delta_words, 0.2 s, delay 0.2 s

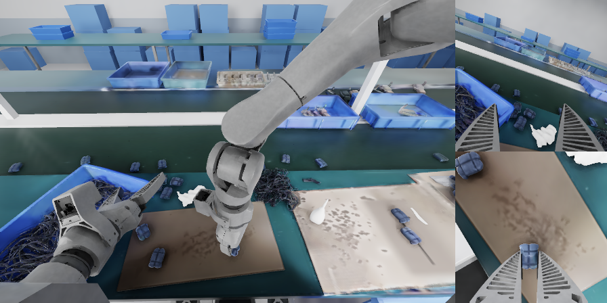R 11 562 217, 0 100 -1, 45 1 89, 30. L -240 407 320, -2 37 93, 94 -31 14, 119. Base. Camera 596, 0 67 75, 100 0 0

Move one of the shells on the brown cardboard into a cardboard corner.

R right 40 up 26 near 2 tipaway 0 close 4 L right 0 B500500500
